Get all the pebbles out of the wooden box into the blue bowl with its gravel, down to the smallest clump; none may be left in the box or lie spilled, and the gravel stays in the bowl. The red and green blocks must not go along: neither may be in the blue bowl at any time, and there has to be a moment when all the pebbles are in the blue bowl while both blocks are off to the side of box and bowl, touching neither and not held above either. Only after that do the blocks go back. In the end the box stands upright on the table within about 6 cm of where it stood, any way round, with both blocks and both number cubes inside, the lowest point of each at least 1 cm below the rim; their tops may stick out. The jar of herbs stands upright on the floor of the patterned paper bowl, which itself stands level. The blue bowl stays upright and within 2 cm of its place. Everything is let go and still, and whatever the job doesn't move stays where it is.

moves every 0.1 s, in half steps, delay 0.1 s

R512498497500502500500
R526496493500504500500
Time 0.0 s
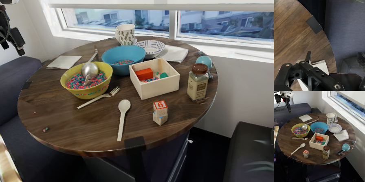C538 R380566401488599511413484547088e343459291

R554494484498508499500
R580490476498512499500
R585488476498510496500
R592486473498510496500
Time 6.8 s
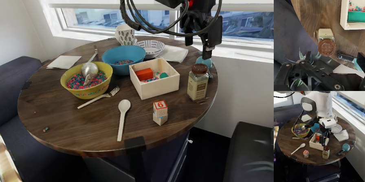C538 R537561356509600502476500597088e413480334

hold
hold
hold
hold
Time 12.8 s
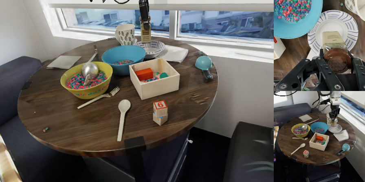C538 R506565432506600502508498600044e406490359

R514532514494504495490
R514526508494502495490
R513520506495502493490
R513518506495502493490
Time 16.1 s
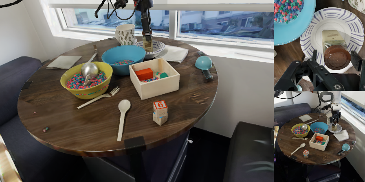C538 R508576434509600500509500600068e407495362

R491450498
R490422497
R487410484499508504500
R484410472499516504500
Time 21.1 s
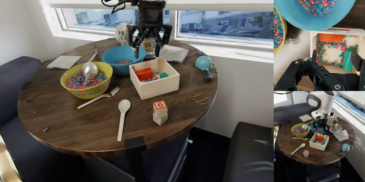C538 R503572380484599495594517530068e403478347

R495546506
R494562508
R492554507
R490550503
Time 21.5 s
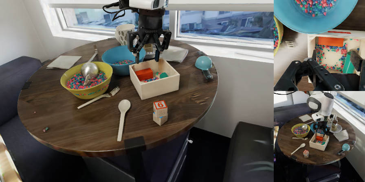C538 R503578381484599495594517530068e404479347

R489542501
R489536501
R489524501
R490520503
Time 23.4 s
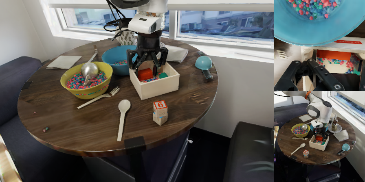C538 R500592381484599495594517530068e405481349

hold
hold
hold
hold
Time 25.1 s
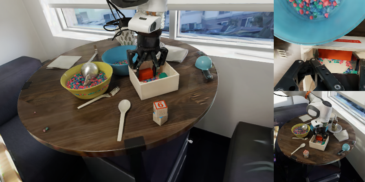C538 R501590381485599495594516530061e404480349

R525378481
R535388462498500499490
R545408443498498496490
R545438436497498495490
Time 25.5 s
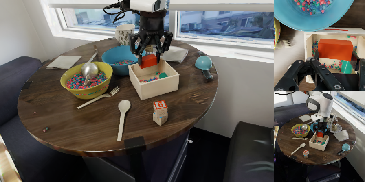C538 R505576379486599498595514530061e403478347

R549468424497498495490
R552484418495498493490
R560492415496498492490
R553494432496498492490
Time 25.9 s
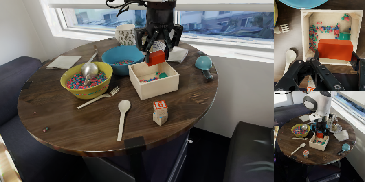C538 R511570369490599500595510530061e404477343

R557498431495498491490
R562500431496498489490
R569502425497498488490
R561504436497500490490
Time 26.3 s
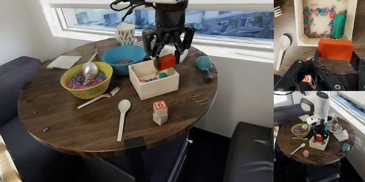C538 R518569358495600500595505530061e406477340

R561522436496500492490
R563538440498500493490
R562546447498500493490
R556566458
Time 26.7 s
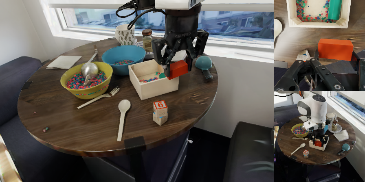C538 R524572348498600500595502530061e409478338

R548576472
R541578484
R533562493
R528552499
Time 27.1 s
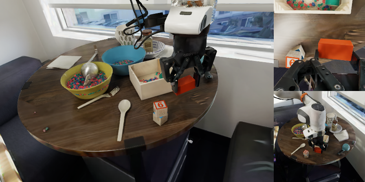C538 R527581344499600499596501529061e412481338

R526544503
R525538504
R523536503
R522534502
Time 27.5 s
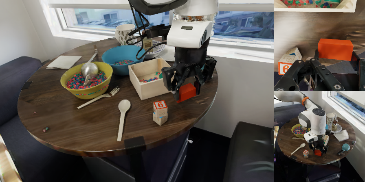C538 R528587343499600499596501529061e414484339

R522532502
R519530502
R519530502
R519530502
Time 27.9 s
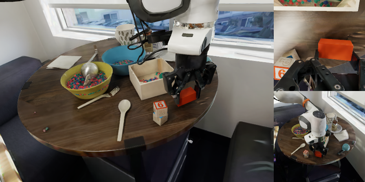C538 R529590343499600499596501530061e415485340

R518524504
R518518504
R518514504504498498515
R518510504504498498515
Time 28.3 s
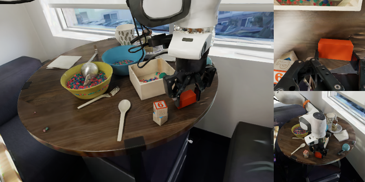C538 R529592343499600499596501530061e416486340

R516510502503498500515
R513510503501500498509
R513508503
R512506501
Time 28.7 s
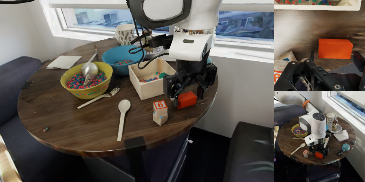C538 R530592343500600500595500530076e417487339

R509504502
R507502501
hold
hold
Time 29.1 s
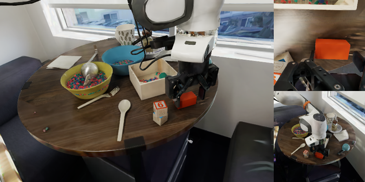C538 R531593344501600500595499530076e417488339

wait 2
R497498498
R497498498
R497498498
R497498498
R496498499
R496498499
R496486499
R496474499
R493438505501500496500
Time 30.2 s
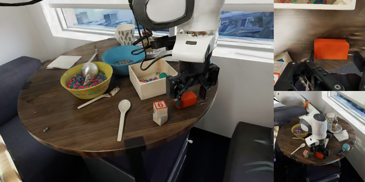C538 R532593344501600500595499530076e417487339

R487406510503500492500
R471386528506500482463
R451378546508500473463
R431410565509500469466
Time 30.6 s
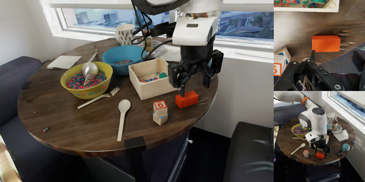C538 R534580347509600503595490530063e412482338

R415444576510500467476
R407476572509500472486
R410494562509500476495
R419500548506500479500
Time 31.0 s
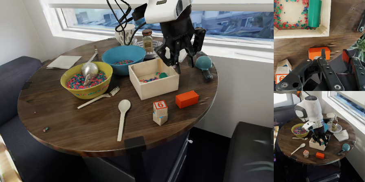C538 R527572360525596508592474529039e400471337

R432500535506500482500
R441498527504500485500
R450496519504500488500
R455496515503502490500
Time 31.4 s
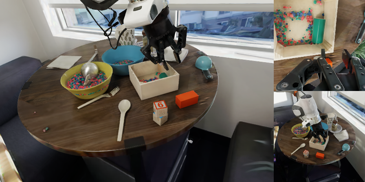C538 R522573366532594510590466529039e395468336

R464496507503502492500
R467496507502500494500
R469496506502500494500
R469494506501500493500
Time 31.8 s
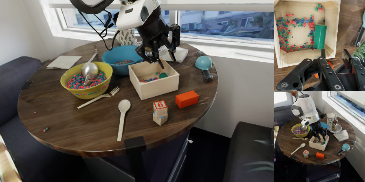C538 R519572369535593511589463528039e392466336

R469496511502500491500
R468496508501500493500
R472496503
R475496496
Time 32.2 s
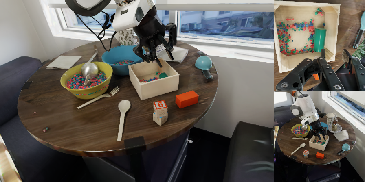C538 R518572371538592512587460528039e391465336

R479496494
R481496492
R479496494
R482496496
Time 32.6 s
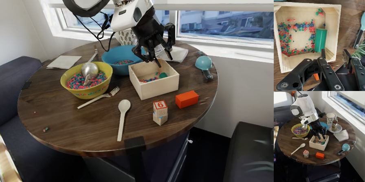C538 R517572371539591511587460528039e390465335

R486496499
R493496499
hold
hold
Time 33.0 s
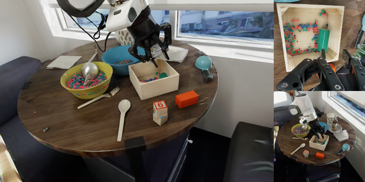C538 R514572370539591512587459528039e388464334

R503502500
R504502501
R504502501
R504502501
R504502501
R504502501
R504502501
R504502501
R504512501
R506524502
R509550505
R511568506
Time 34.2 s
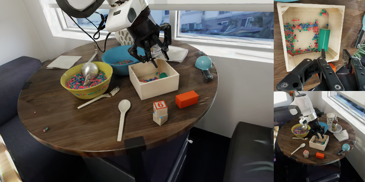C538 R515573370539591511587459528039e389464335

R509564507
R515562507502498501500
R519552505
R522544505504496501500
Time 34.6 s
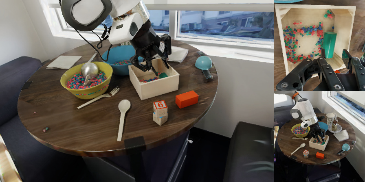C538 R515582371539591510587460527039e392467339

R522528505
R522524505
R519522505
R518524506
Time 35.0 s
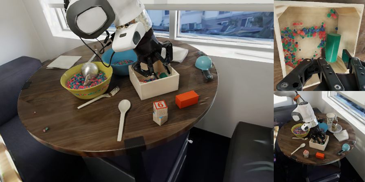C538 R516586371539591511587460527039e395469340

R517524508
R517522508
R515522507
R515522504
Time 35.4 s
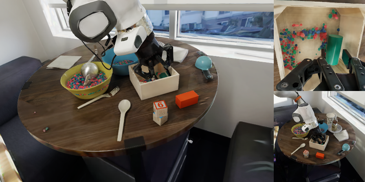C538 R516588371539591511587460527039e396470341

R515518504
R513514503
R512508504
R512506504
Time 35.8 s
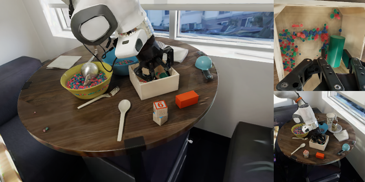C538 R517590371539591511587460527039e397471341

R511504506
R511506506
R510506503
R509504502
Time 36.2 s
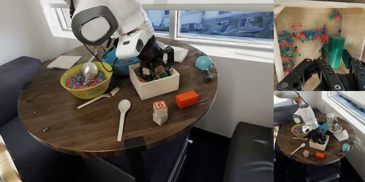C538 R517590372539591512587459527039e398472341

R506502502
hold
hold
hold
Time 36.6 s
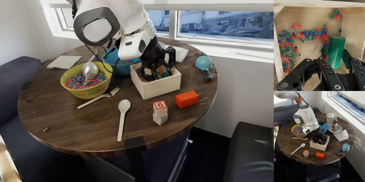C538 R519591372539591513587459528039e399472342

hold
hold
R497502500500500500461
R497500500500500500461
R496502499499500502463
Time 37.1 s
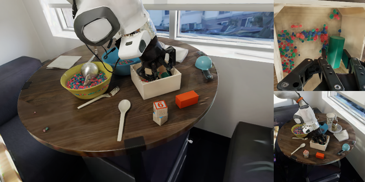C538 R519590372540591513587458528029e399472342

R492506497499500502471
R490502497499500502472
R487498497499500502472
R478474495
R471452495
R462414493
R455380493499500504490
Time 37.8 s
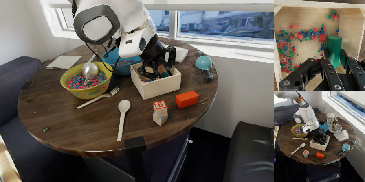C538 R519588372540591512586458529028e397471341

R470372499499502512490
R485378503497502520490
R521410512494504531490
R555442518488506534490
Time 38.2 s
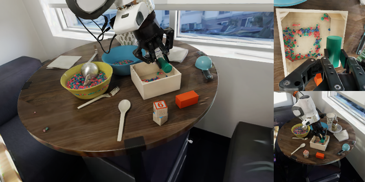C538 R516574374534593512588464531025e392467338

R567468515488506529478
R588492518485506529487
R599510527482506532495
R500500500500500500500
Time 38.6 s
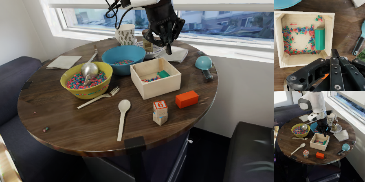C538 R523568377515599508593483533000e399472342

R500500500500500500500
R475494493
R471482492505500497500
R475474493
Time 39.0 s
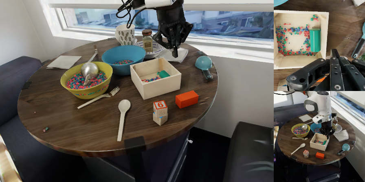C538 R525571378514599506593485533000e404477344

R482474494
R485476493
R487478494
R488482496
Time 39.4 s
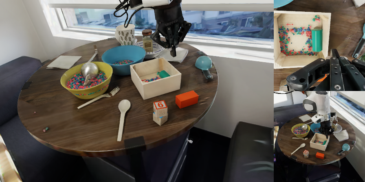C538 R524569377514599507593484533000e402475343

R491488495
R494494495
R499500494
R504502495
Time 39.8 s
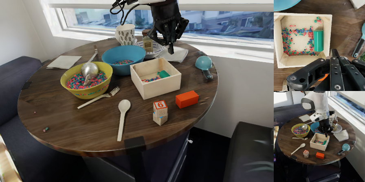C538 R522568377515598509593483532000e401473342

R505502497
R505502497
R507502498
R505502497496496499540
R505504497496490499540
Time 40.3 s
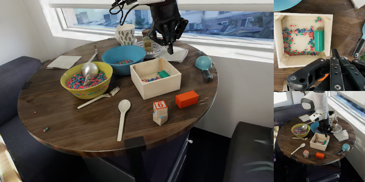C538 R522568377515598509593483533002e400473342

R504506498493478499540
R501508498493468499540
R500510500490458500540
R497512500489452501540
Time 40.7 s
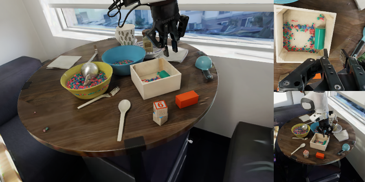C538 R522568376515599507587483546039e400473342

R496516502489448501531
R496516502489448504522
R496516499489446504512
R495516496489446504500
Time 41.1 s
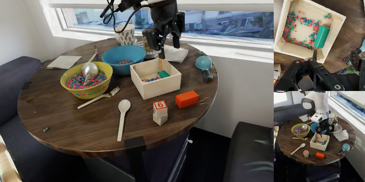C538 R522569377515599505574486566069e400473342

R497514495491444505500
R495514496489444507500
R495514496489446507500
R495514496488446506500
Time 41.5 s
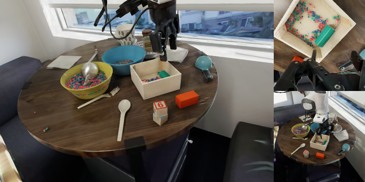C538 R521571376513599503549491586070e401474341

R494512498488446506500
R494512498488446506500
R495512496488446506500
R494514495489446507500
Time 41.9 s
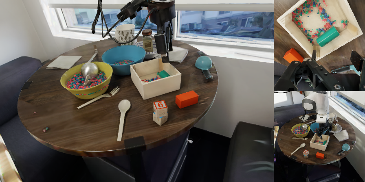C538 R520572376513599500523497597070e402474341

R495514493489446507500
R495514493489446507500
R494514495488446506500
R494514495488446506500
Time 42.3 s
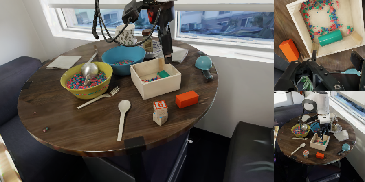C538 R520573376512599498496503600070e402474341

R492514497489448504500
R494512495491452505500
R497510495493462505500
R499506494495472503500
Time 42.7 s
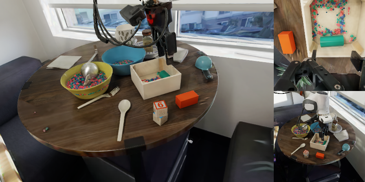C538 R518575376512599495471508595070e402474341

R499504494498484503500
R500504497499492502500
hold
hold
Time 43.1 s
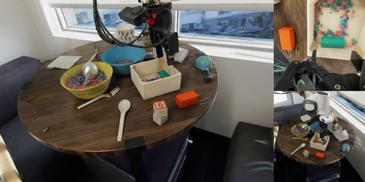C538 R518575375512599494465509593070e402474340

hold
hold
hold
hold
